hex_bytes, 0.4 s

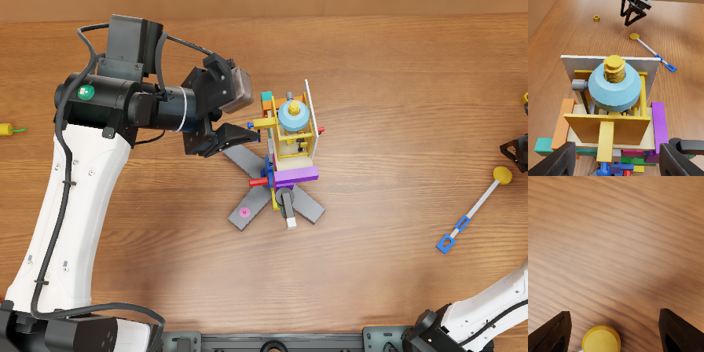R 515 827 367, -21 86 47, 92 1 40, 59. L -22 578 295, 83 53 16, 18 1 -98, 54. Camera 913, 0 94 34, 100 0 0

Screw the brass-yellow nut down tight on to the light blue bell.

890A5F91576AA008726798018047FF7FB8047FC73E
